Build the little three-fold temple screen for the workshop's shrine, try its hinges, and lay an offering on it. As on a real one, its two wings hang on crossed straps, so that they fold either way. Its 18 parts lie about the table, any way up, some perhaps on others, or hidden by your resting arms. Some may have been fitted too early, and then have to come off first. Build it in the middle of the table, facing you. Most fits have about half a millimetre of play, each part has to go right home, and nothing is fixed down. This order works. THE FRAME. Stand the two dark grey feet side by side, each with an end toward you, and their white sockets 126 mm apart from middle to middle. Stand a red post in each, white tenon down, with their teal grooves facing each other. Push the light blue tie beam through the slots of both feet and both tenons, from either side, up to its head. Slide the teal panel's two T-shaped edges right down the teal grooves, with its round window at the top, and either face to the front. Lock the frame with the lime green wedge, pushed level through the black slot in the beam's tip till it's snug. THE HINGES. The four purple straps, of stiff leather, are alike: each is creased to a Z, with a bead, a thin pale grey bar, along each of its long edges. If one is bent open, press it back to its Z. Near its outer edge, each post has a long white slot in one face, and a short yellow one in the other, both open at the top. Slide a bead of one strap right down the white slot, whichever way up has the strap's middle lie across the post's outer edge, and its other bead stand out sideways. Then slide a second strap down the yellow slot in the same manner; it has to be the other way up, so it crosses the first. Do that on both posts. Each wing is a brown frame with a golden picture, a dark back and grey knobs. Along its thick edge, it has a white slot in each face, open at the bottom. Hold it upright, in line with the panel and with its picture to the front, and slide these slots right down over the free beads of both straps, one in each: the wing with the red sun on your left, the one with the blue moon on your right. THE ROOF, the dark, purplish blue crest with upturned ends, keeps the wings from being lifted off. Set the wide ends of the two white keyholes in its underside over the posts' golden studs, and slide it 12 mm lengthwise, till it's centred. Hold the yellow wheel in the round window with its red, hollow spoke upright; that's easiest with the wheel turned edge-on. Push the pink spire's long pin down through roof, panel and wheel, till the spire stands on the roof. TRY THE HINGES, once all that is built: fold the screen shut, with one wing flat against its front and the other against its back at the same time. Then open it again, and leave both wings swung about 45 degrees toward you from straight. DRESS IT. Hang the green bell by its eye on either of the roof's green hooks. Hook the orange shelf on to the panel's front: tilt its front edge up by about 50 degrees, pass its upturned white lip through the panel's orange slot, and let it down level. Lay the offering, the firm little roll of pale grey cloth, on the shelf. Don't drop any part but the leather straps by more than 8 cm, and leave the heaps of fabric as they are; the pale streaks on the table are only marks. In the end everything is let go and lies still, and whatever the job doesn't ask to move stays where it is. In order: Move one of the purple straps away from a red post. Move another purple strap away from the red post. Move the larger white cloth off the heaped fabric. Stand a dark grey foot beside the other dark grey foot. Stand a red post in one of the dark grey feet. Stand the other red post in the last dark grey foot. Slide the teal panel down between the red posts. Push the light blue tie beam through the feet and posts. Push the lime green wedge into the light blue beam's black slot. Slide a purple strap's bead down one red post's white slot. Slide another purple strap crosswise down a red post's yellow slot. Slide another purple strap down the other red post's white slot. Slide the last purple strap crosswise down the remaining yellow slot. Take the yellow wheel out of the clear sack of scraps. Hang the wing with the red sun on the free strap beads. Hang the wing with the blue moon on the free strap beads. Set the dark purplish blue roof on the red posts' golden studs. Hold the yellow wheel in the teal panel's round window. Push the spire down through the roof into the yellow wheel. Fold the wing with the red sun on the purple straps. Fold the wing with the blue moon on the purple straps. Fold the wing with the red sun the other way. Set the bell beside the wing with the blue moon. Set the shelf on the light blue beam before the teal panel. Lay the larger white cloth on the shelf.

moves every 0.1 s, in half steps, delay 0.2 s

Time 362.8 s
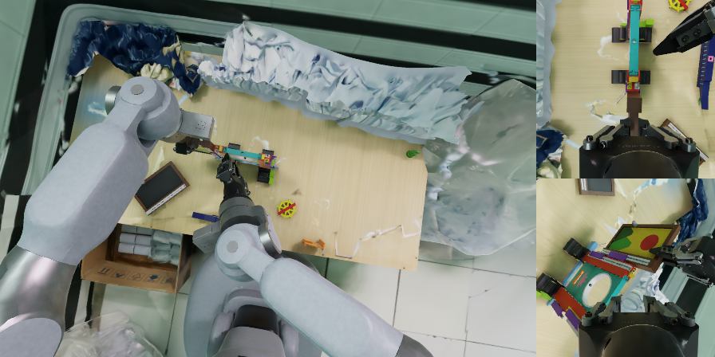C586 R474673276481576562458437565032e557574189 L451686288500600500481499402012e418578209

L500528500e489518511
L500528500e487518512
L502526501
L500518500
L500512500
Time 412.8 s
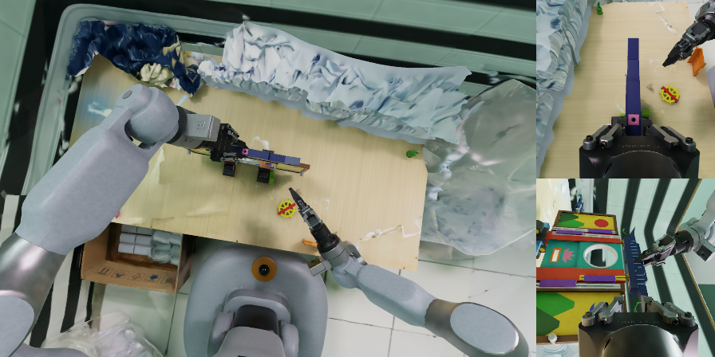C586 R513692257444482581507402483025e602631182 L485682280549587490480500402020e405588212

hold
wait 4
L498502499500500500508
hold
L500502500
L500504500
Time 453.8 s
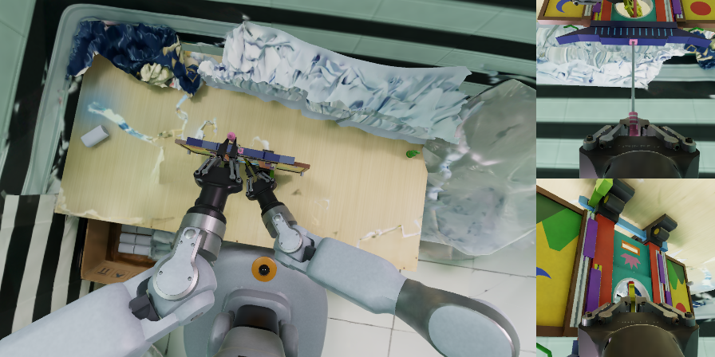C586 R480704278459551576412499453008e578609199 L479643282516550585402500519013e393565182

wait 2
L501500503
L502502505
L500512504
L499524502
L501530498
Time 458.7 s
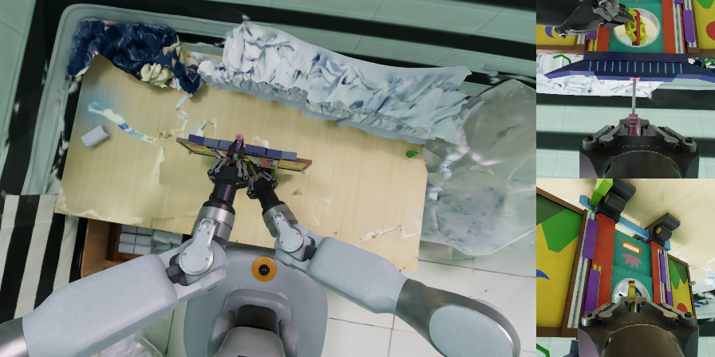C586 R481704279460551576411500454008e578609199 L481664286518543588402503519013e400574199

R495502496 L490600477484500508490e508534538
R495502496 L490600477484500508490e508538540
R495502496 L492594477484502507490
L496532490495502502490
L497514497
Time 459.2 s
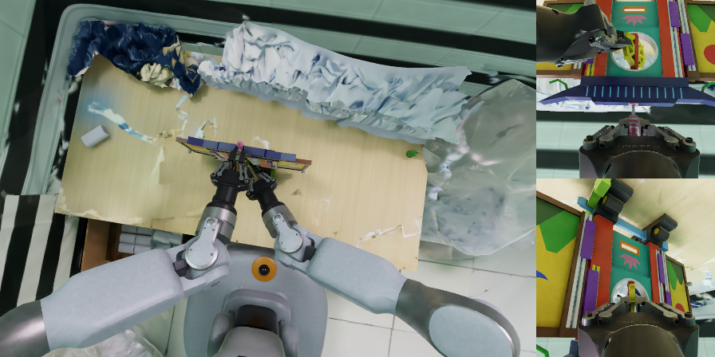C586 R480704278459551576412499453008e578609199 L480677283517550585402501519013e400578203

L497514497
L497512497
L497512497
L497512497
L498512495
L498512495
L497512497
L497512497
L498510495
L498510495
L498510495
L498510495
L497510497
L497508497
L499508497
L499508497
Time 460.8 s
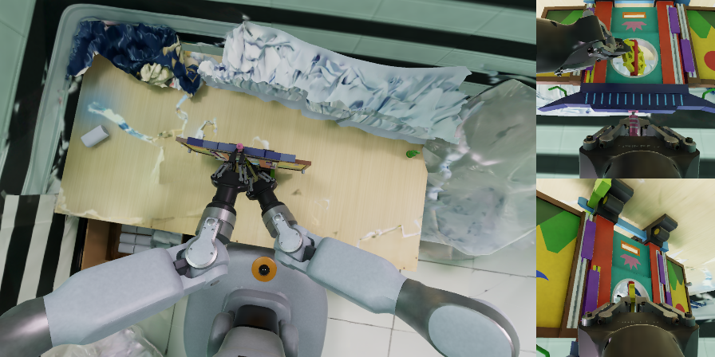C586 R480704278459551576412499453008e578609199 L480677283517550585402501520013e400579203

L499506497
L499506497
L499506497
L499506497
L499506497
L499506497
L499506497
L499506497
L499506497
R500500500500500500514 L499506497
R500500500500500500513 L499506497
R503500499500500500510
R512504498
R524488473
R533468451
R525478465
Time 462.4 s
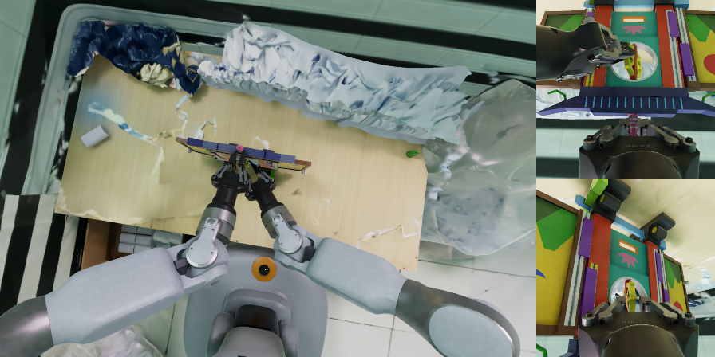C586 R481702276458551576412499452019e579608198 L480679283517551585402501520013e400579204

R511494489
R506502500
R508502501
R508502501
R508502501
R504502502
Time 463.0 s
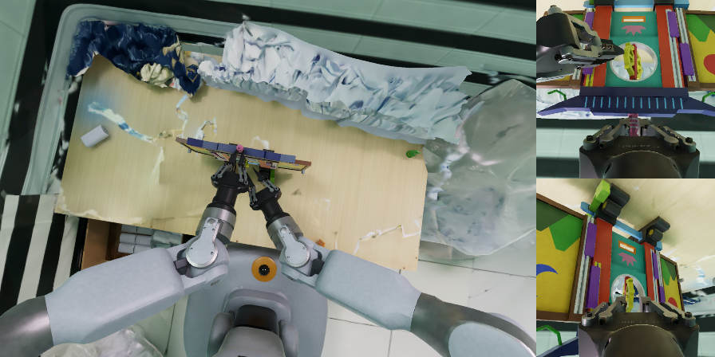C586 R483699271458551576412499452019e583605194 L480679283517551585402501520013e400579204

hold
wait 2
L500498500500500500515
L502500501500500500515
L503498499500500500513
L501498498
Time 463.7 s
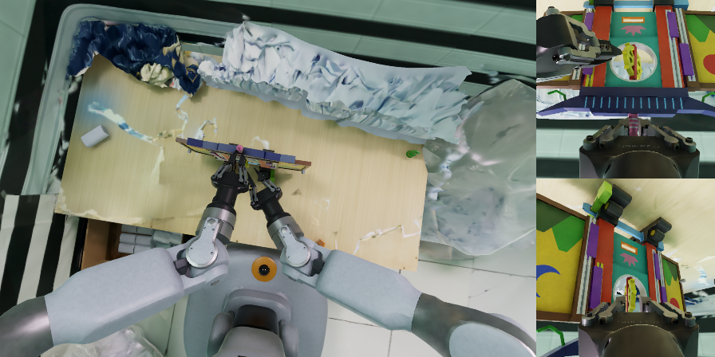C586 R484699272459551576412499453019e583605194 L480679283517551584402500520023e399579203

L497480471e474500485
L490464444e461492469
L500472459
L503490486
L501498498
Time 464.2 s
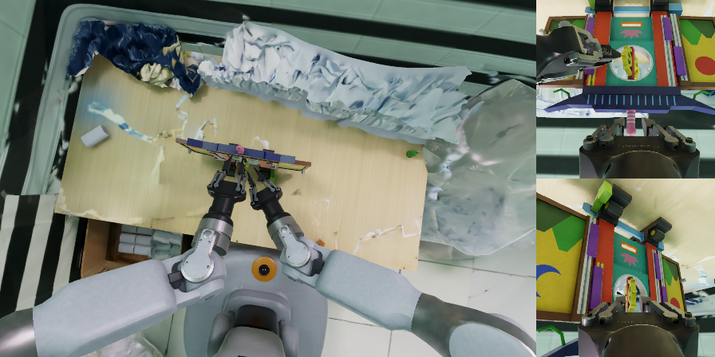C586 R484699272459551576412499453019e583605194 L478674276517551584402500520027e396578201

hold
R511508483496496494500e503486493
R541526437487486479500e514454471
R578544378478476465500e526420441
R610552335467474459500e529402417
R621546314462478461500e530404404
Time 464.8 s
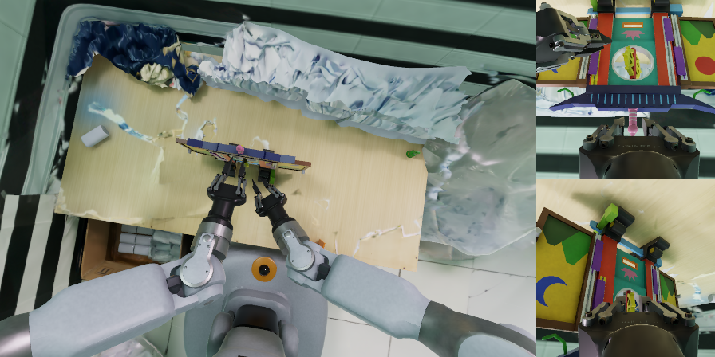C586 R492706259460564566417507444019e585598188 L478674275517551584402500520027e396578200

R606530329465486469500e524422408
R566514385477492482500e515452437
R524500451491498494500e506478470
R504496491
hold
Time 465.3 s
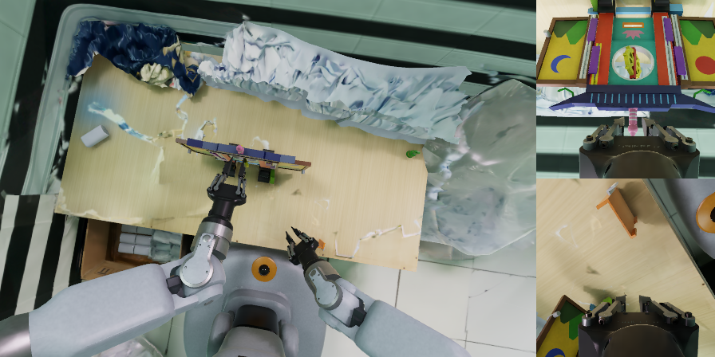C586 R513714225471585543427509433019e590582172 L478674275517551584402500520027e396578200

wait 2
L495526485497508512500e507498503
L484574455492522536500e520496508
L477586445490524541500e524494510
L483550467494512521500e515498506
L495514491
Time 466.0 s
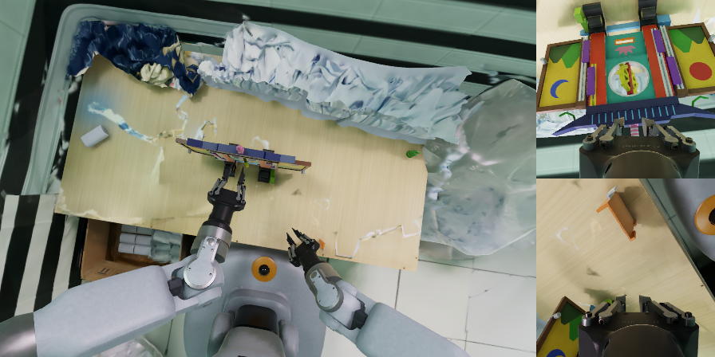C586 R513714225471585543427509433019e591581172 L476685269517557580407483531027e398578201

hold
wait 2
L501528503e511516520
L503578508497500501500e528546554
L500594504e530558560
L498556499e515534532
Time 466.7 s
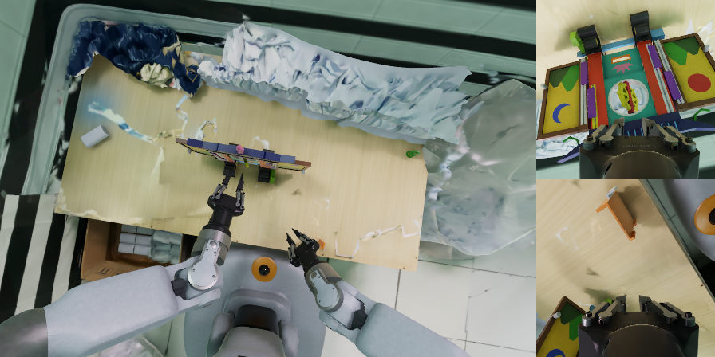C586 R512714225471585543427509433019e591581172 L476692268517558580407482533027e400580204

L498516499
hold
hold
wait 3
L500500500500500500473
L500500500500500500473
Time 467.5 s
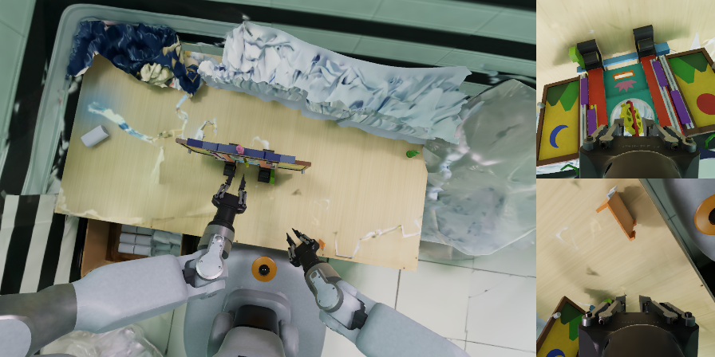C586 R512714225471585543427509433019e591581172 L476699268516559579407481533027e403585210

L500500500500500500484
hold
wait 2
L505518524
L509536547
L507532542
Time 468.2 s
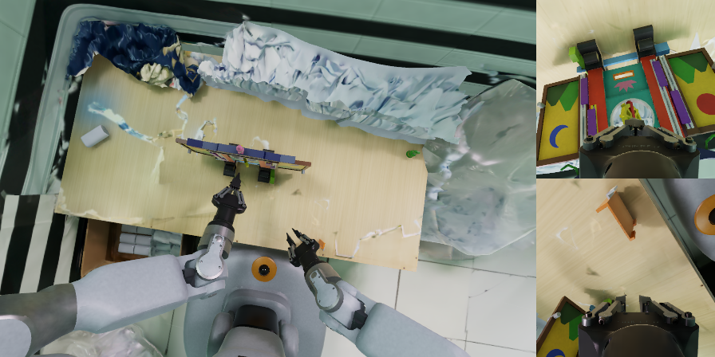C586 R512714225471585543427509433019e591581172 L476700270516559579407482533000e404586211

L510514519
L517502500
L522500498
L523500501
L522500505e503510508
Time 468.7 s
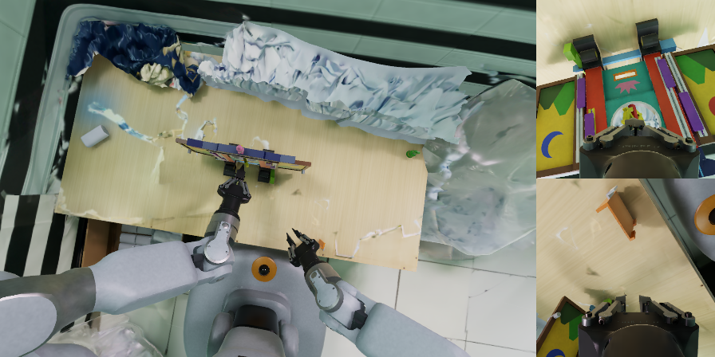C586 R512714225471585543427509433019e591581172 L479705275516559579407481533000e408590215

L521498506e501510507
L520500510
L518498514
L516500515
L515500517
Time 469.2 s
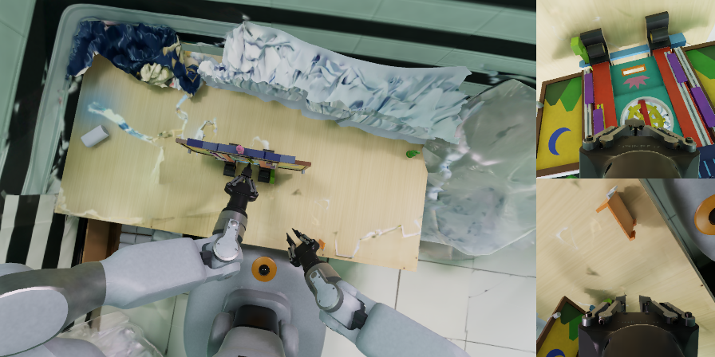C586 R512714225471585543427509433019e591581172 L484705277516559579407481533000e410591216

L500474474
L489446433
L496458446
L504486480
hold
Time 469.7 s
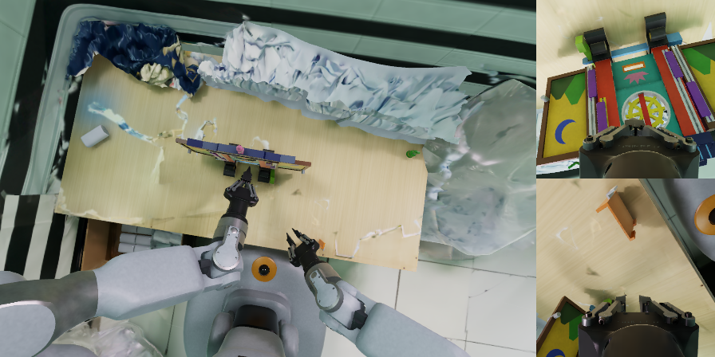C586 R512714225471585543427509433019e591581172 L484698271516559579407481533000e408588213

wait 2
L480494490496498505500e488488487
L435484469488490514500e472460463
L390470440479482524500e456436433
L375462415476480527500e448430416
L392464409479486524500e451442418
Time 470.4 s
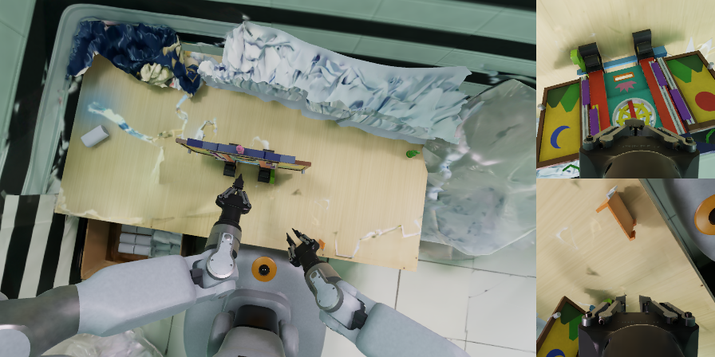C586 R512714225471585543427509433019e591581172 L470696263503568573407475528000e404582207

L433476432485492516500e468464441
L473488470493498506500e485484472
L495494496
hold
hold
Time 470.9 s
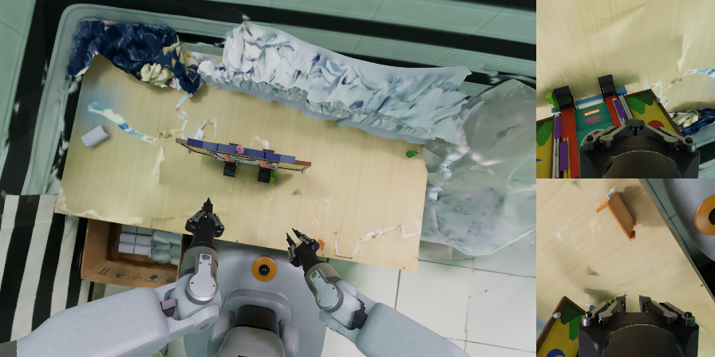C586 R512714225471585543427509433019e591581172 L455691250490575565409467524000e396572194

hold
L485498511499492497500e492500493
L449486535490472492500e468498472
L411472559480452479500e439500447
L403452573478442465500e421504429
L415442567478444454500e422512427
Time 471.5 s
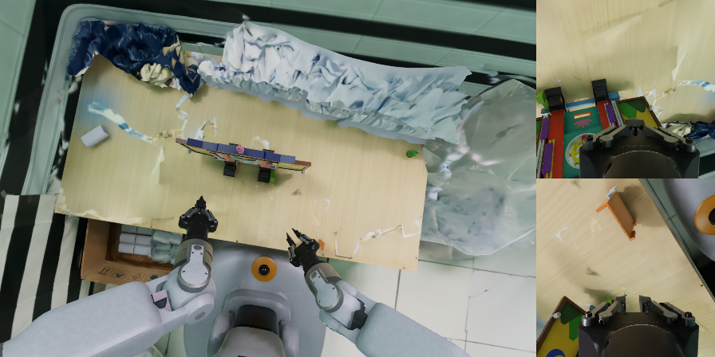C586 R512714225471585543427509433019e591581172 L446690254484582555404475510000e390573188

L442440558484456450500e435516437
L464454541493472465500e458514459
L481478520499488487500e483506484
L496494505
hold
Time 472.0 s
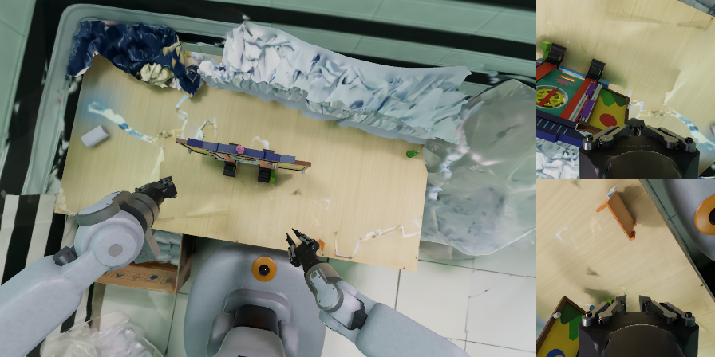C586 R512714225471585543427509433019e591581172 L433679264497592539402506480000e376575176

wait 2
L503502514500498496500e503502510
L510508549497498486500e506512528
L511516589495498476500e509526551
L503520614492494471500e510538565
L491524617493492469500e510544567
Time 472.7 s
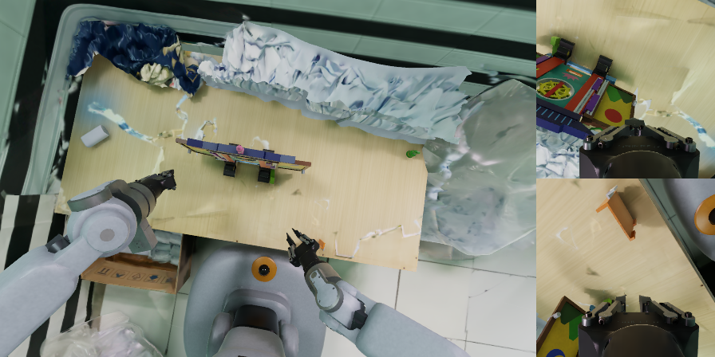C586 R512714225471585543427509433019e591581172 L436680273507593537403515480000e377578180

L484522604496492472500e508540555
L481516568498492484500e504528534
L490506530500496494500e501514513
L501500507
hold
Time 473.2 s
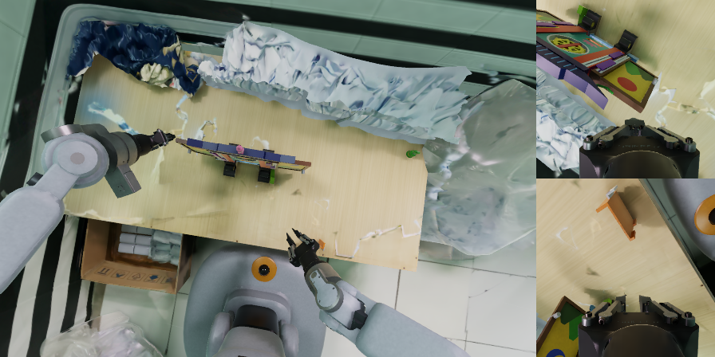C586 R512714225471585543427509433019e591581172 L434685293523591534409532474000e379585192

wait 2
L507526509
L512552518
L510552513
L507536509
L495514481
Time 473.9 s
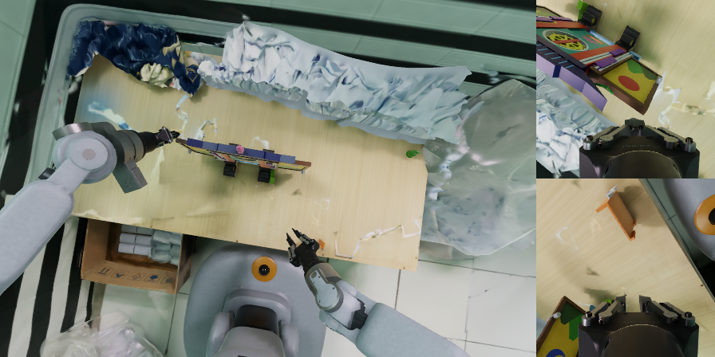C586 R512714225471585543427509433019e591581172 L436692295523591534409533475000e379587194

L482506448
L484502448
L501502444
L509500437
L519500432
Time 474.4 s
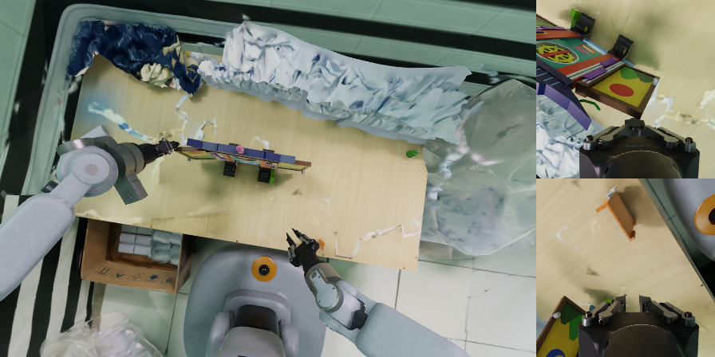C586 R512714225471585543427509433019e591581172 L434694287523591535409533474000e374588190

L527500438
L535502445
L537502450
L540502460
L545500469
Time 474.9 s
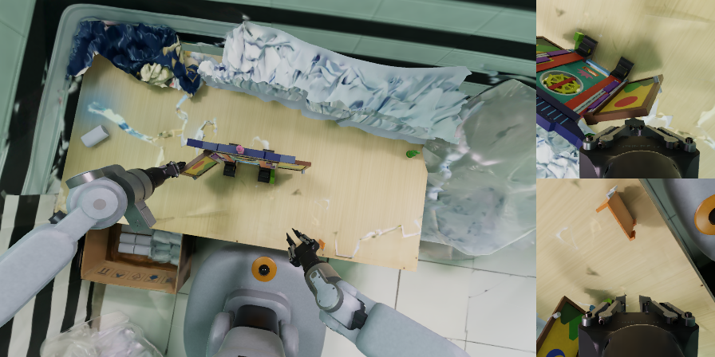C586 R512714225471585543427509433019e591581172 L440694272523591535409533474000e371587184

L547500469
L546502467
L547502469
L548502477
L551502486
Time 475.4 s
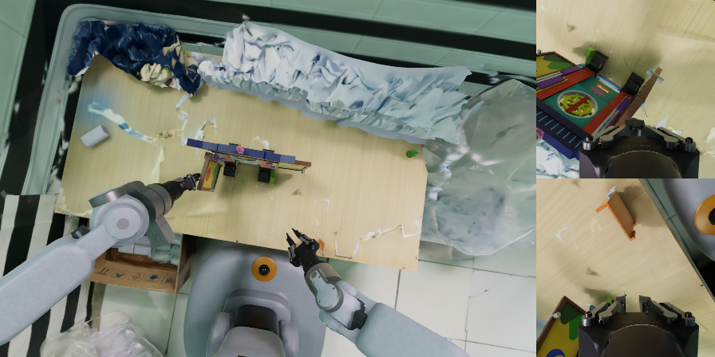C586 R512714225471585543427509433019e591581172 L452693265523591535409533474000e374584185

L551502491
L550502499
L548502504
L544500514
L544500520
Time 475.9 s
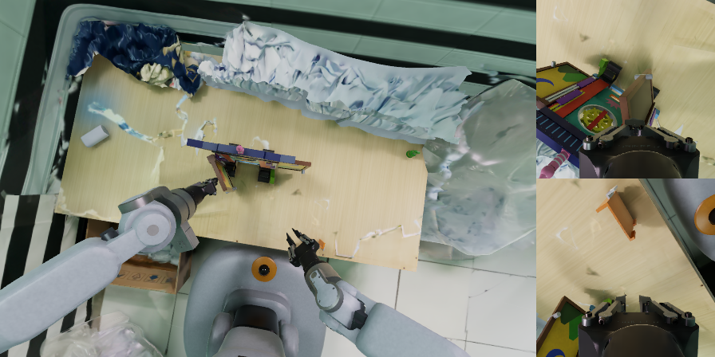C586 R512714225471585543427509433019e591581172 L464694264523591534409532475000e383581191

L538500524
L531500525
L523500522
L512500513
L509500510
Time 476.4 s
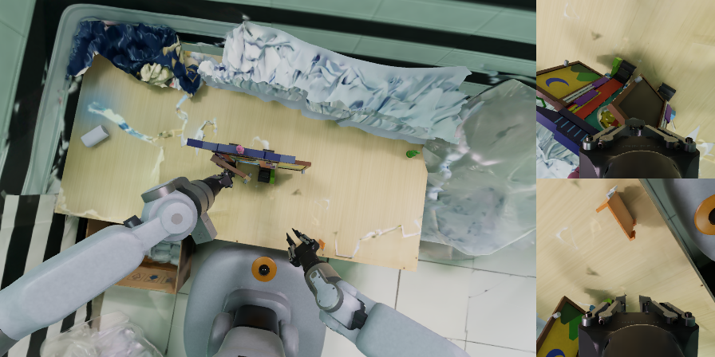C586 R512714225471585543427509433019e591581172 L473694269523591534409532475000e390580197

L510500513
L510500513
L507500509
L507500509
L507500509
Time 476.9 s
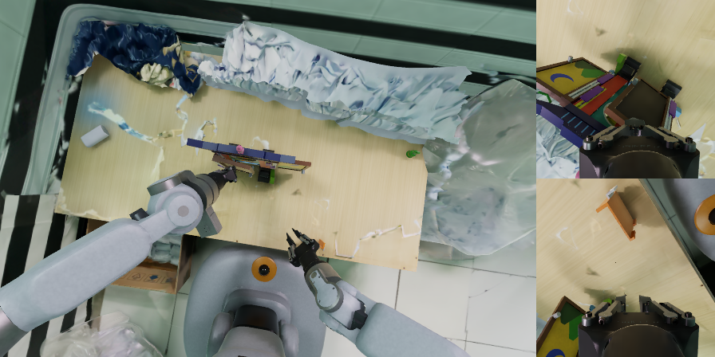C586 R512714225471585543427509433019e591581172 L475694272523591535409532475000e393580200

L507500509
L508502507
L505502504
hold
hold
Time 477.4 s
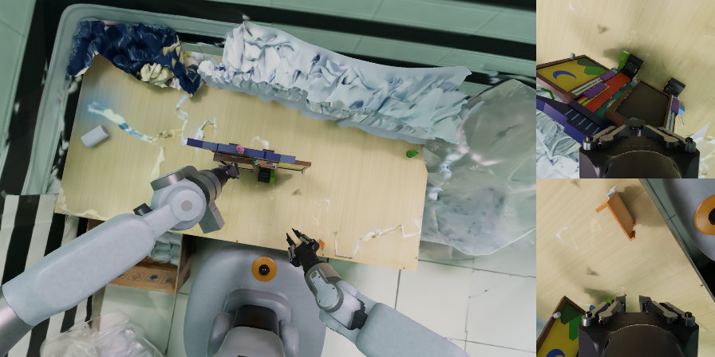C586 R512714225471585543427509433019e592581169 L476694274523591535409532475000e395580201

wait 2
R505470513500506500500e510490476
R511400537503516503500e528472425
R503340546506520507500e542466385
R493354534509514506500e534478401
R494420521509504504500e515490452
R499478508
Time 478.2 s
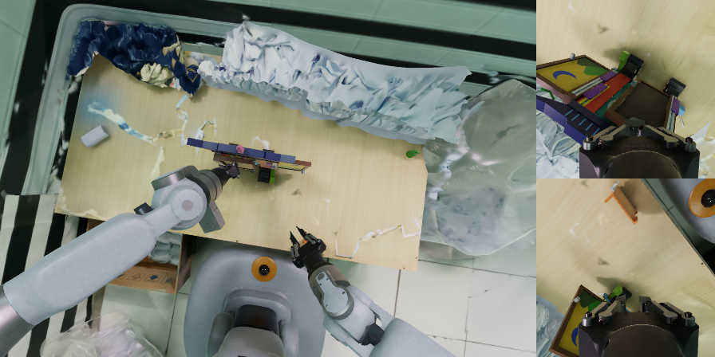C586 R514691230474585546419507442019e596577158 L476694274523591535409532475000e395580201

hold
hold
hold
R501500503500502500500e499500502
R507502509497508503500e498500504
R516504519494516504500e495498507
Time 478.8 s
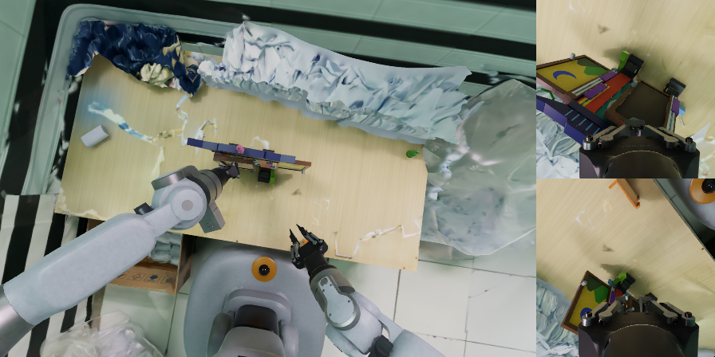C586 R514688231474584548418507443019e597576153 L476694274523591534409532475000e395580201

R525504529491524505500e493498512
R529506535486530507500e491498516
R532506543485534511500e490500520
R536504549485538511500e489500521
R538506550482542512500e488500523
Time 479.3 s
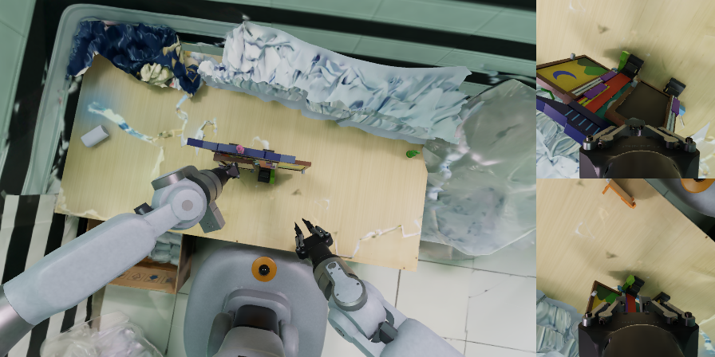C586 R519690237477587544408495462019e595576156 L476694274523591534409532475000e395580201

R535504551481544514500e486500524
R533502550481546516500e485500526
R531500551480546518500e485502526
R526498552482546518500e484502528
R520496551482544518500e484504528
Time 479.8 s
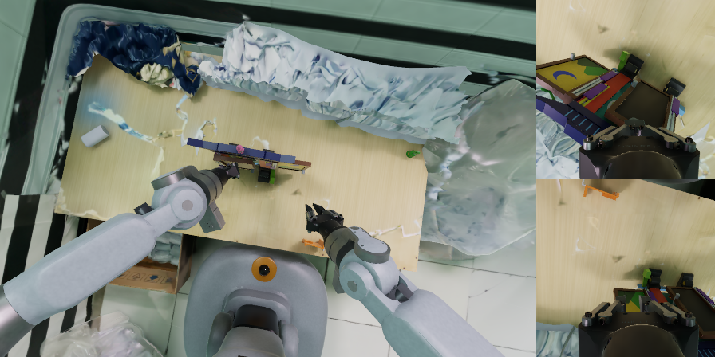C586 R527691249480591535403477504019e592576162 L476694274523591534409532475000e395580201

R514492551483542521500e484504528
R507488551485540522500e485504526
R505486547485536520500e486504524
R501484546486532518500e486506524
R500484543488528519500e487506521
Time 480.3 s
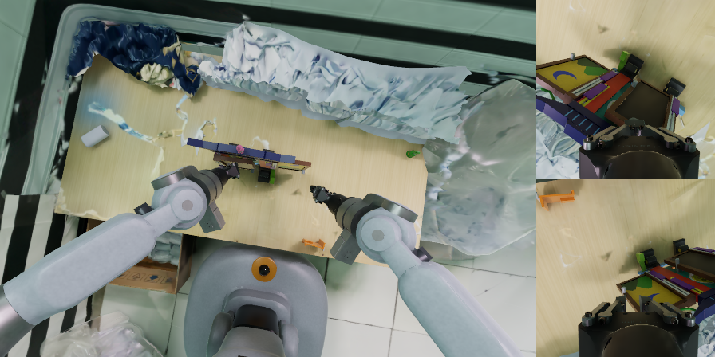C586 R529689260473592529418462544019e589577168 L476694274523591534409532475000e395580201

R496484537491522518500e491504518
R499488530493518512500e492504514
R497490523494514509500e494502510
R498494514498508506500e495502507
R500496506e498500504
